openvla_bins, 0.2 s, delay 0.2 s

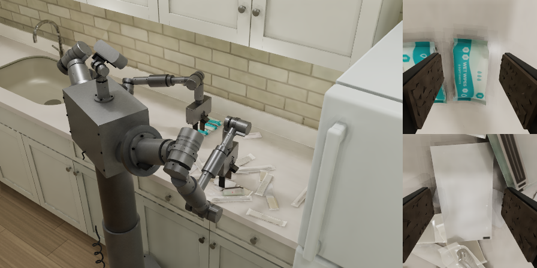R 102 199 1920, -2 83 56, -45 49 -74, 58. L -12 -17 2178, 0 82 57, -57 47 -67, 47. Camera 1275, 0 -83 -56

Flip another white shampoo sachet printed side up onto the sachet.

128 130 130 128 128 128 193 128 128 128 128 128 128 154
